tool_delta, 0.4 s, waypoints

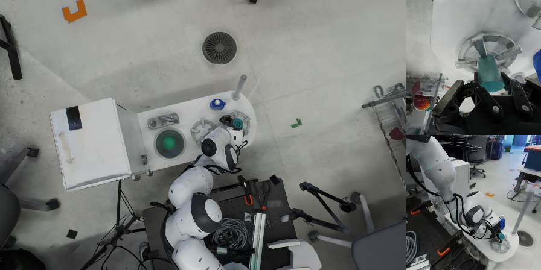R 159 1442 155, 42 83 36, -66 0 75, 48. Camera 1503, -1 100 7, 100 1 0

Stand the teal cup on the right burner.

R500500500500500500530
